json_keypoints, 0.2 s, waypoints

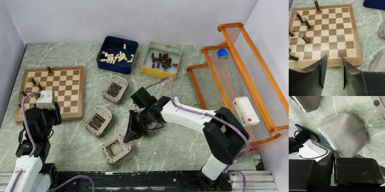R 158 18 82, -11 58 -81, -11 -82 -57, 0. L 276 313 119, 94 3 -33, 2 -100 -4, 29. Camera -171 -6 968, 51 -5 -86, -2 -100 5
{"right": {"points": [171.1, -51.1, 179.2, 159.3, 26.2, 87.7, 157.1, 9.9, 76.3]}, "left": {"points": [163.0, 309.6, 158.2, 276.7, 288.2, 117.8, 275.9, 337.5, 119.6]}}

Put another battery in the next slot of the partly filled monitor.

{"right": {"points": [168.5, -68.1, 162.3, 156.6, 4.6, 67.0, 154.3, -12.3, 56.5]}, "left": {"points": [172.7, 356.1, 165.5, 290.7, 364.9, 133.8, 276.7, 412.7, 133.8]}}
